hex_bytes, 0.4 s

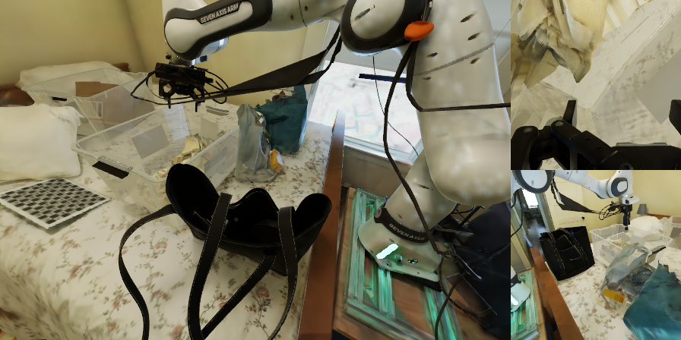R -253 278 691, -17 98 12, -97 -15 -18, 88. Camera 603, 4 62 78, 100 -6 0

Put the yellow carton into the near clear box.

7FD7FA7C27F37FF7FF000
